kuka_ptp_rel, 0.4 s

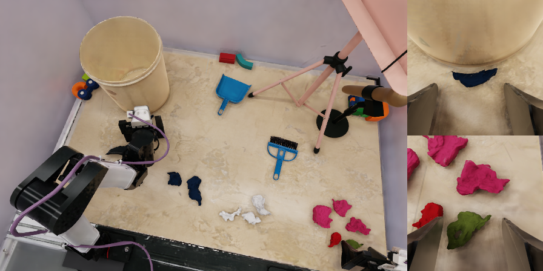R joints -88 74 22 -33 -61 -83, 134 -457 32, 86 -3 -50, -4 -100 -1, 70. L joints -18 111 30 59 -39 -7, 406 278 22, 88 36 -31, 35 -93 -9, 79. Camera 147 10 755, 32 6 -94, 19 -98 0

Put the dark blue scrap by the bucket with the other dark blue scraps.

R: GRIP(70.3)
L: PTP_REL {A1 0.27, A2 2.83, A3 0.50, A4 2.40, A5 0.72, A6 0.13}
L: GRIP(80.4)
